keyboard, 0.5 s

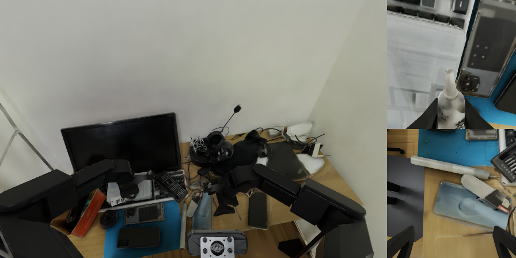R 66 814 393, -52 85 -12, -18 2 98, 83. L -261 859 456, 0 100 -1, 36 -1 -93, 25. Camera 946, -1 72 69, 100 1 0

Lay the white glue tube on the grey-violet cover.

L> d45 f15 s35 e9 x13
